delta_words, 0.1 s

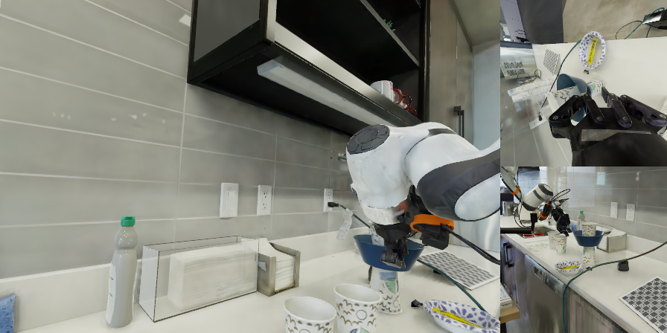R 361 146 604, 50 68 54, -47 73 -50, 33. Camera 316, 0 -7 100, 100 -6 0

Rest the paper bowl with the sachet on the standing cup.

R right 37 down 36 near 15 tipaway 1 cw 3 tipright 2 close 1
